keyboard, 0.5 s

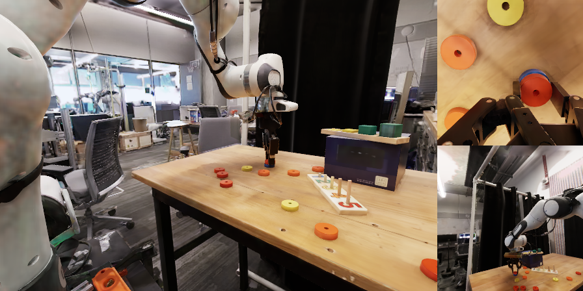R 174 207 734, 1 100 0, -1 0 100, 35. Camera 231, -1 20 98, 100 3 0

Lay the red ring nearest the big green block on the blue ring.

> x35
